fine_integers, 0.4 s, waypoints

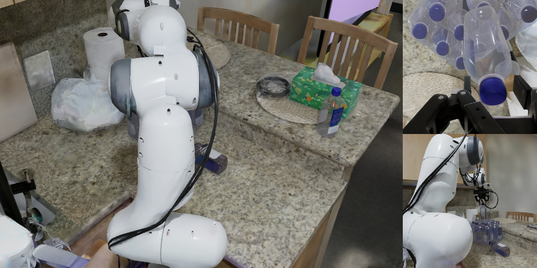R 620 396 351, 34 25 -91, -59 81 0, 53. Camera -437 -295 984, 70 34 -62, 44 -90 0
61994,39557,35099,-8485,25864,1919,5306

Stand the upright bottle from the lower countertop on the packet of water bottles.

61473,39171,36426,-8513,25818,1878,8820
